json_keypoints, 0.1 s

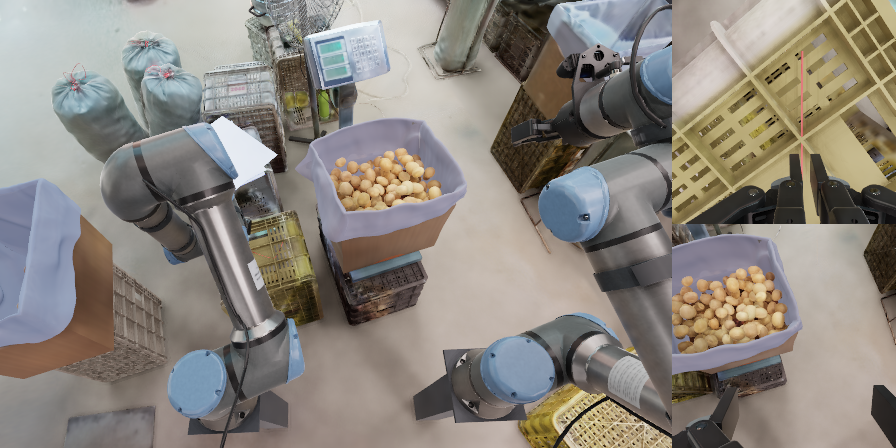R 370 -361 1202, 48 2 -88, 1 -100 -2, 88. L 511 355 557, -1 0 -100, 93 -38 -1, 9. Camera -110 25 1754, 50 0 -87, -4 -100 -3
{"right": {"points": [312.1, -363.6, 1306.8, 369.5, -307.5, 1202.7, 370.5, -415.1, 1200.8]}, "left": {"points": [512.1, 355.0, 677.4, 524.8, 349.5, 557.3, 498.1, 360.4, 557.5]}}

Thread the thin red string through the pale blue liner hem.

{"left": {"points": [513.2, 357.5, 669.2, 525.6, 352.3, 549.2, 499.9, 362.6, 549.3]}}
